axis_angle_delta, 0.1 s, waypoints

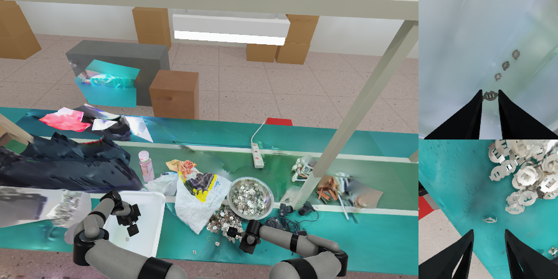R 294 -141 42, -2 -1 -100, 93 -36 -1, 41. L 340 440 116, 0 0 -100, -56 83 0, 20. Camera -82 54 1170, 70 3 -71, 7 -100 3

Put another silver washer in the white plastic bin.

right position: 0.3 0.2 -0.7; rotation: -0.02 -0.96 0.29 0.8; gripper: 4.2
left position: -0.1 -0.1 -4.3; rotation: 0.16 -0.16 -0.97 0.4; gripper: 0.9
